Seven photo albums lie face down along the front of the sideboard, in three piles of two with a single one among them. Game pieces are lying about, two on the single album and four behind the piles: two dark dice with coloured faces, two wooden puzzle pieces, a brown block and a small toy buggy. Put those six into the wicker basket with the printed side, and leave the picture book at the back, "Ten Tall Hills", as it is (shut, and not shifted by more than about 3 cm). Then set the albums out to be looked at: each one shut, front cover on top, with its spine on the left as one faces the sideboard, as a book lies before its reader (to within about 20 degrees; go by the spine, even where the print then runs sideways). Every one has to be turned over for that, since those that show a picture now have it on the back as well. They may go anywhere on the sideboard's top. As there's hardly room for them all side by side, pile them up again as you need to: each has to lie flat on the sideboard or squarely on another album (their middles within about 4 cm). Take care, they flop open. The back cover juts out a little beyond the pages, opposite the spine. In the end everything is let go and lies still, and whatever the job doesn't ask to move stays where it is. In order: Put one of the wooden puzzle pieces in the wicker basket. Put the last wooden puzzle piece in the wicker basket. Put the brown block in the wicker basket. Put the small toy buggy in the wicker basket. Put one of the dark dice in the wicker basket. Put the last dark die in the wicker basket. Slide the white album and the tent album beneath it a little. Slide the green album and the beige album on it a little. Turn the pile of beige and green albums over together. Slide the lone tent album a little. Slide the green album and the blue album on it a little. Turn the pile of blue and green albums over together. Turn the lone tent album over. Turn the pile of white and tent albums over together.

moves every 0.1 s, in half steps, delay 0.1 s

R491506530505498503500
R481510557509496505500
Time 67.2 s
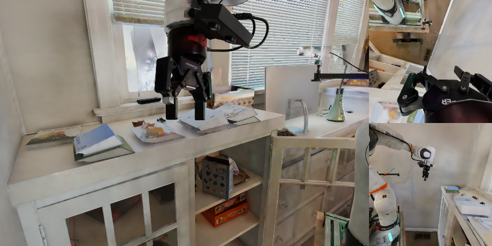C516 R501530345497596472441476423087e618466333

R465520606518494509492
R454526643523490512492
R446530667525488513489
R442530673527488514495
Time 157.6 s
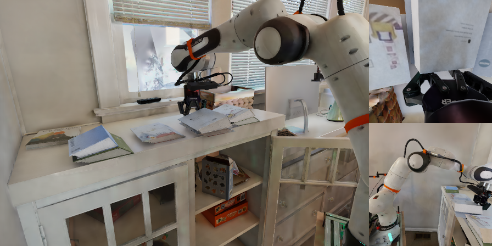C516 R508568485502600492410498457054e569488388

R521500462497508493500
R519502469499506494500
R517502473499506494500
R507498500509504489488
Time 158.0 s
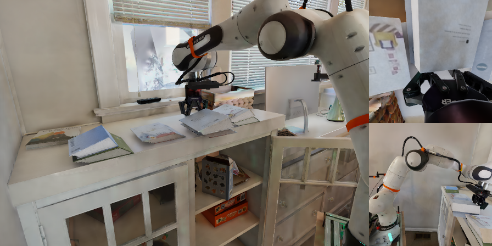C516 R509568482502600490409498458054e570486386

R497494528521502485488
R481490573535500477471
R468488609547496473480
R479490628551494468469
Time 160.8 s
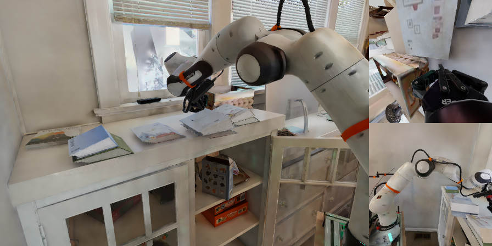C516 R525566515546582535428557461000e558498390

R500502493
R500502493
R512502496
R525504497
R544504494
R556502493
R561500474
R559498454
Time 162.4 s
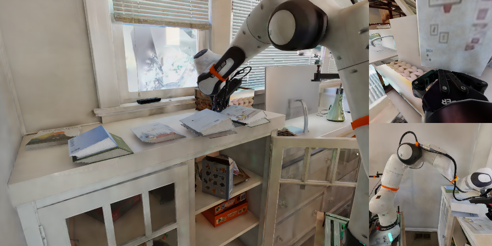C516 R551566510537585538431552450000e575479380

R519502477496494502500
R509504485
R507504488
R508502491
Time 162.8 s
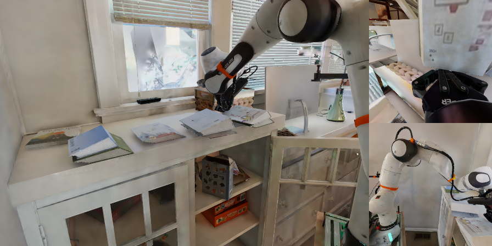C516 R554566508534586538432550446000e579476377

R508502491
R507502493
R506500494
R504500498
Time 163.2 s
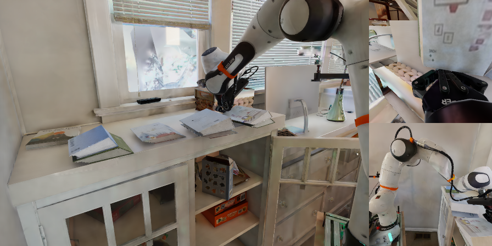C516 R554566507534586537432550446000e579476377

hold
hold
hold
hold
R489472503506518513514
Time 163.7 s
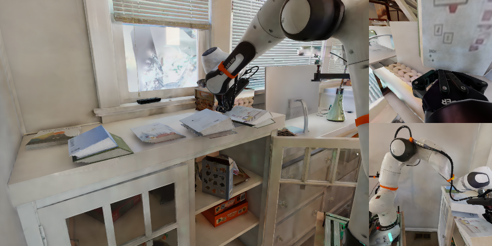C516 R555567506534586537432550446000e580476376

R476444504510538525507
R460408504513568548515
R447382502514588565506
R449386492507604580516
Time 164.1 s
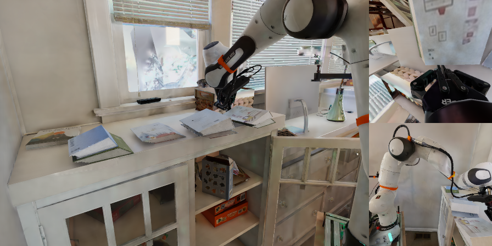C516 R553560506529589535417541463013e581475375

R456402480500610587508
R472434469492612596511
R485454460485612604505
R494468452482614609510
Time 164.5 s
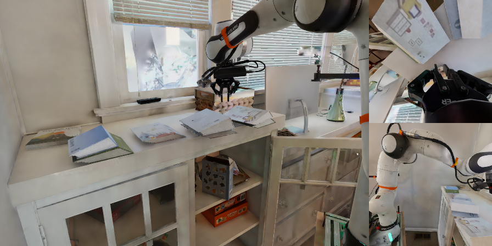C516 R547546503503596527401499513028e587472372

R497472449483614612506
R495472443483614612510
R494470437482612613505
R504470429477610613510
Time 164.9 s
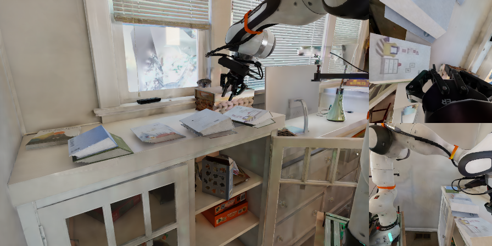C516 R548543498465589528437455564039e598467363

R514470424470610613505
R532472414459606611507
R542472409451602610500
R557474401439594610500
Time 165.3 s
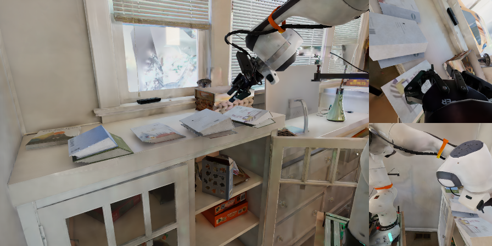C516 R550541488440567543508451587048e611465350

R569476397431588612500
R581476392426582616500
R591476391422578619500
R595482396423574617500
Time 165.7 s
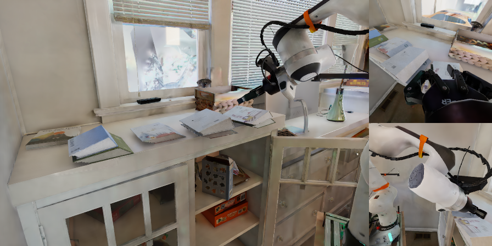C516 R560542474430548553561502579049e626468335

R595486404426574616500
R582512428432570611515
R572536453438568605515
R558574489446564591528
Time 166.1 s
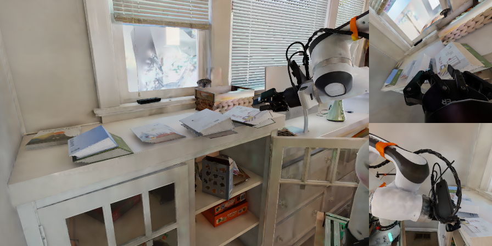C516 R572546460429530563565563542056e638476320

R551600517449560579519
R539588536464546558523
R534572547474534538516
R531542549487522518507
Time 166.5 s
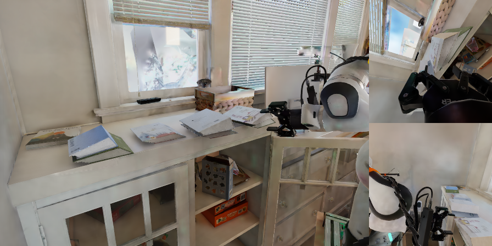C516 R577560456437521575539592508083e641477320

R527516547494514506500
R525498544499512502500
R525486544502510501500
R524482541504510500500
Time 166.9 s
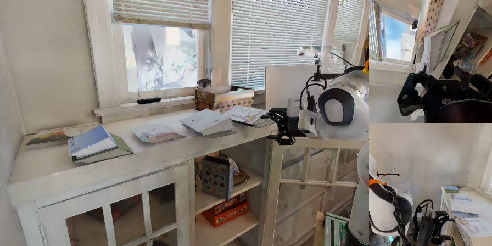C516 R577566457439522576535594500087e638474326

R522482540504508500500
R519486533503506499500
R514494523
R507500511
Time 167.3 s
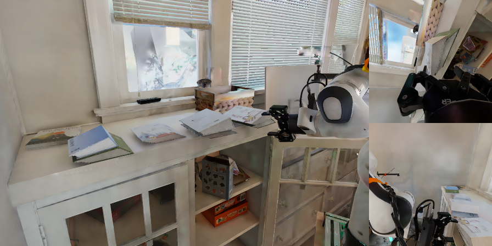C516 R580564461441521578535594501087e637473328

hold
hold
R498500496
R498498496
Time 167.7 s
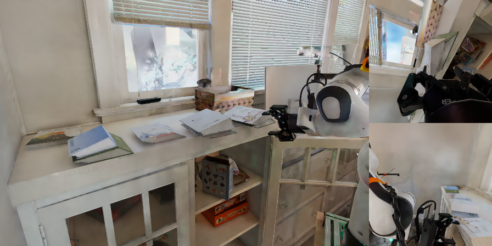C516 R580564462442521579535594501087e636472329

R498496496
R498496496
R499496497
R499496497
R499496497
R499496497
R486498510503500502500
R475502525505500503500
R461504549514498508500
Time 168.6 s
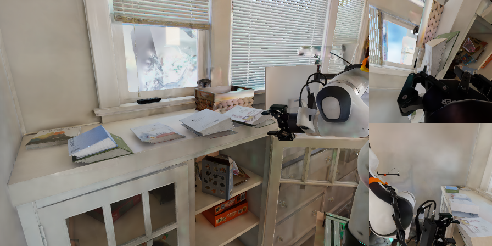C516 R579563462442520579534594501087e636472330

R452510569519498512500
R459518571516498508495
R466526566513500501495
R479524548508500495500
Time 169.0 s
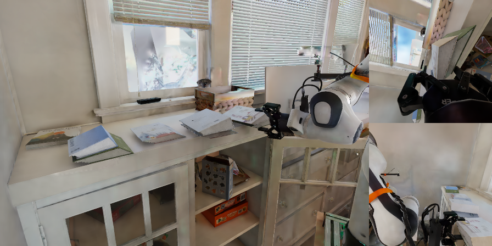C516 R573561469440506580524597510084e631469340

R489520533504500493500
R499516521501500494500
R503510514
R504508509502502497460
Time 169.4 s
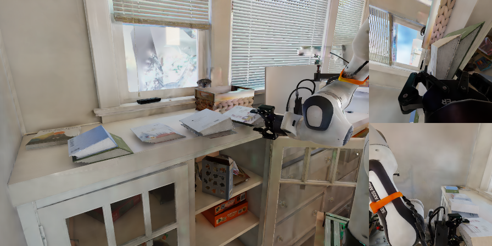C516 R570562473440505580525596513082e624467348

R502508508501500498460
R501508506500500496460
R500506504499500497460
R497498505503500499460
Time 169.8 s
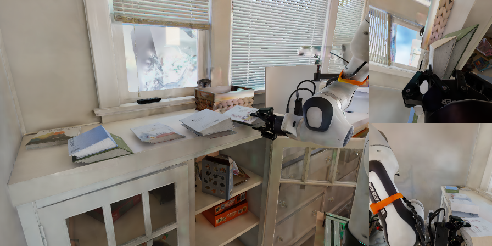C516 R571564473440506580526596512055e623467349

R497494505503500499460
R500494504502500501460
R501494503500500500460
R500494500500500500460
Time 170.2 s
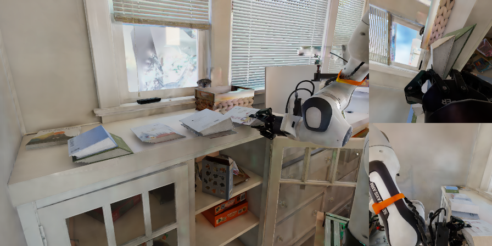C516 R571564474440506580526596513045e622467350

R500496500499500502460
R500496500
R500496500
R500496500
hold
R500482500
R497468501
R497442505507500485490
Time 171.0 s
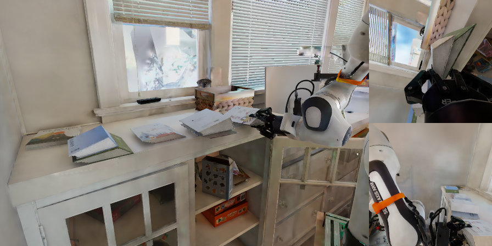C516 R571563474440506580527596513044e622467349

R499418509518500471490
R503394514543498442490
R507380519567496419490
R511382521581492400490
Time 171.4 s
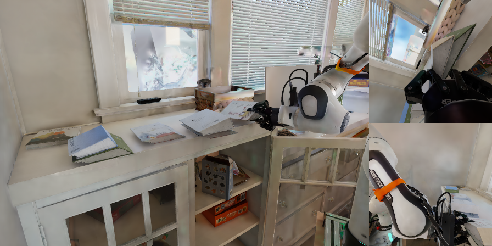C516 R569555477440510580544587522044e625467344

R512392522586492388490
R510412522585490381490
R507428523586490377490
R506452525583488373490
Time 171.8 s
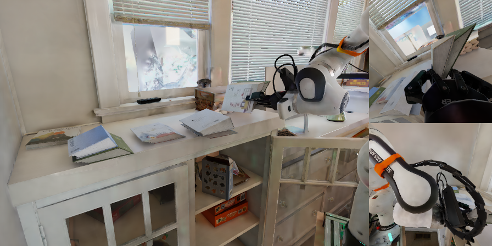C516 R570540481442509581578537551044e625467337

R506472528582488372490
R509498531579486372490
R508518536577486371490
R509542539574484369490
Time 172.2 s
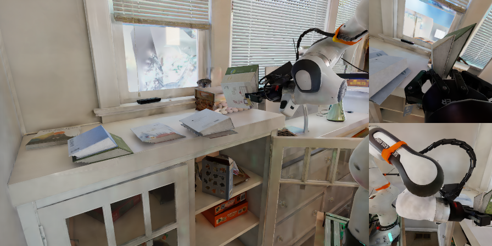C516 R570535484444511582574462556044e619466335

R507556542572482368490
R507564542567482377490
R506566544564482385490
R506554536550484411490
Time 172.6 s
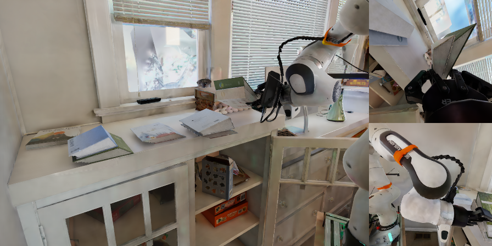C516 R570543487446519582525410537044e613465341

R506540532538488434490
R506520525525492464490
R506504518516496482490
R506494513511498493490
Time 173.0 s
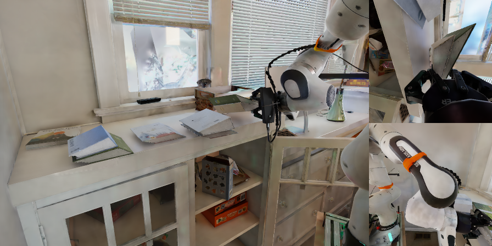C516 R570550490448523582491403522044e609465347

R505490510509500496490
R506490509507500500490
R505492508506500499490
R506496506
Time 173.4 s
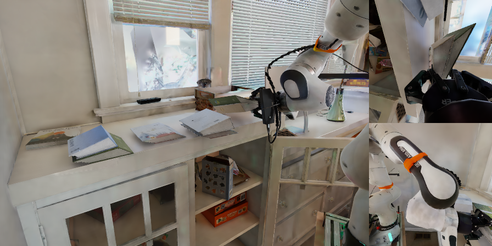C516 R570549491448522582489402519044e608465347

R504498505
hold
hold
hold
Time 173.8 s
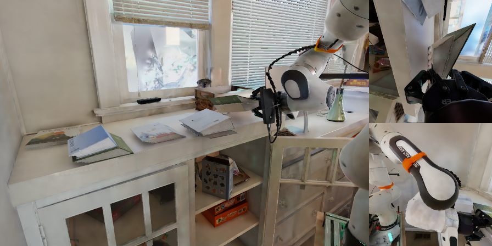C516 R571549492448521583489402518044e608465348

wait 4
R499510502
R497522505
R493536512
R491550515497500498490
R489544517491500495514
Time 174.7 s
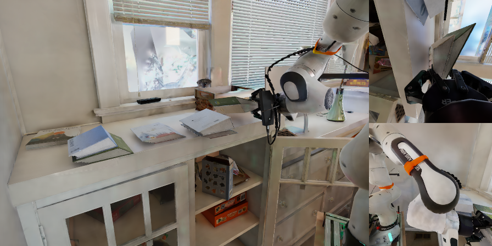C516 R570551492448521583489402518044e607465350

R491532518486500492500
R487520520481500488520
R487518520474500484515
R491524504471500482517
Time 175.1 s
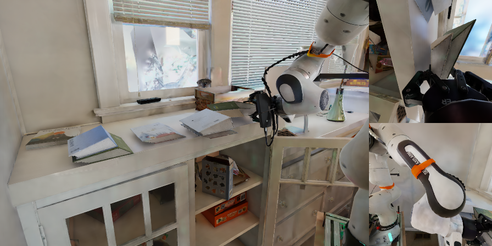C516 R569555496449525582486403521061e605465354

R496530491470500484511
R516532463475500487509
R536532438480500490500
R553524415486500492500
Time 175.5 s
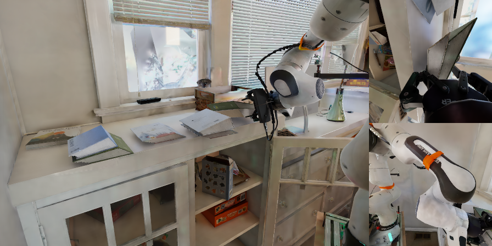C516 R569556496450535579481406530075e605465354

R561516397490500494500
R556490391490486482500
R545466394490474470500
R529446407491466461500
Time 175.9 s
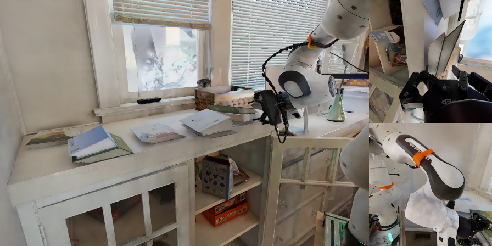C516 R575557487449541576474409532076e608465346

R517448426493470463500
R510452434493470463500
R510472443492474464500
R497470444491468454500
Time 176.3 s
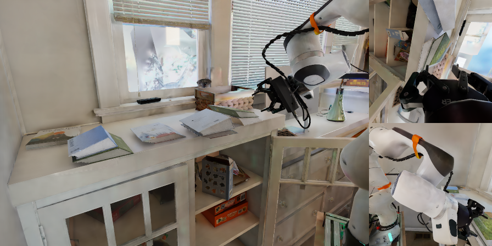C516 R577545479445552565452416526076e614466332

R485462444489458446500
R454464448487454440500
R432464458488454439500
R394478474490456440500
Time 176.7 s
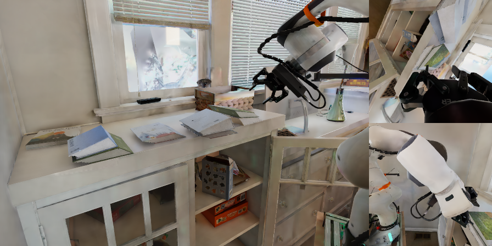C516 R572537472447568551427433513076e612467325

R366494488490458440500
R349506501492460441500
R340514512492462441500
R338522522491466445500
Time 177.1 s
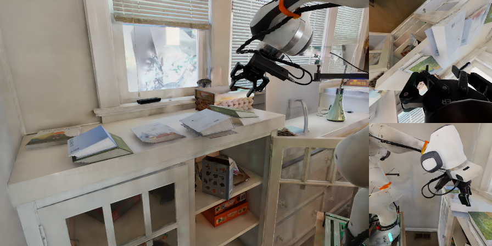C516 R550533466458583537410457494076e606466327

R337526528491468450500
R338534534491472457500
R336542537491474461500
R332552540490478470492
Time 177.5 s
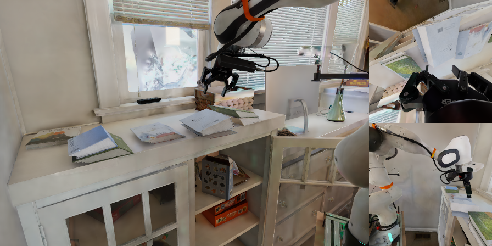C516 R525535465475593528404480478076e598465342

R326562538491480476492
R321568538491482480490
R320572537490484482500
R318574536490486482493
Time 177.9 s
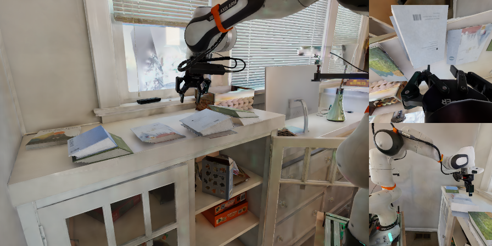C516 R500543467483596521406491467065e589468362

R315574536492486483500
R317574537493486484492
R318574536493486484500
R352564533494490487495
